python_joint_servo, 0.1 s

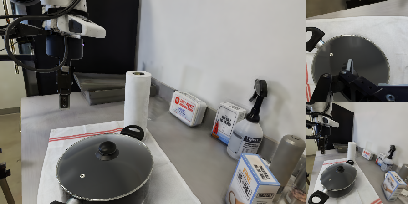R joints -10 -14 2 -148 -6 129 6, 396 -73 248, -10 -7 -99, 17 98 -8, 87. Camera 337 -531 448, 54 75 -39, 83 -55 9
arm.servo_j([-0.178, -0.243, 0.029, -2.579, -0.105, 2.246, 0.108])
arm.gripper.move(0.087)

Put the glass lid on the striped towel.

arm.servo_j([-0.216, -0.113, -0.016, -2.499, -0.085, 2.338, 0.115])
